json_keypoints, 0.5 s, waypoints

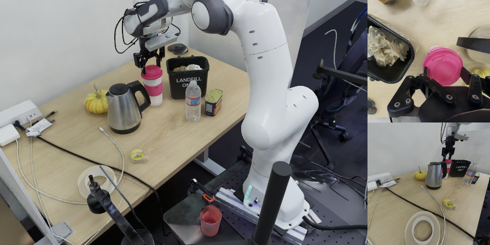R 666 -24 180, -1 -2 -100, 1 100 -2, 74. Camera -345 619 915, 58 -47 -66, -64 -77 -1
{"arm": {"points": [667.3, -21.8, 299.8, 666.0, -71.1, 180.6, 666.8, 23.4, 179.0]}}

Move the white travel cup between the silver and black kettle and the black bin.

{"arm": {"points": [671.0, -19.1, 299.4, 670.8, -45.9, 179.3, 670.3, 8.2, 179.4]}}
